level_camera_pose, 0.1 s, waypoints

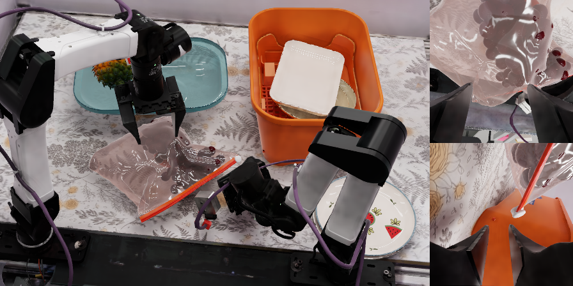R 73 1091 909, -32 44 84, -31 -88 35, 28. L -122 1007 932, 0 100 6, 96 -2 26, 70. Camera 1145, 0 74 67, 100 0 0
R518773477468544584469412535028 L470752483500600506596498526070

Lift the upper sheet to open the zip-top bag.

R515771477462542583472410532028 L469749482498600506597501525069
